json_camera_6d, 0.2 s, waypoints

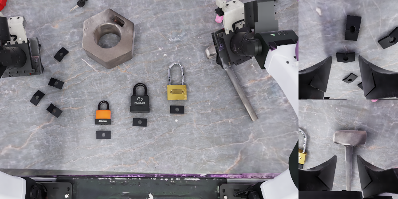R 220 -126 823, -24 -19 95, 90 -42 14, 48. L -354 -91 857, -3 -16 99, 100 -10 2, 60. Camera 851, 0 -15 -99
{"right": {"position": [0.220, -0.126, 0.823], "rotation": [-0.371, -0.889, -0.269, 0.897, -0.418, 0.143], "gripper": 0.048}, "left": {"position": [-0.354, -0.091, 0.857], "rotation": [-0.092, -0.982, -0.167, 0.995, -0.096, 0.019], "gripper": 0.060}}

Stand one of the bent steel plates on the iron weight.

{"right": {"position": [0.220, -0.126, 0.823], "rotation": [-0.371, -0.889, -0.269, 0.897, -0.418, 0.143], "gripper": 0.048}, "left": {"position": [-0.354, -0.091, 0.857], "rotation": [-0.092, -0.981, -0.169, 0.995, -0.097, 0.020], "gripper": 0.060}}
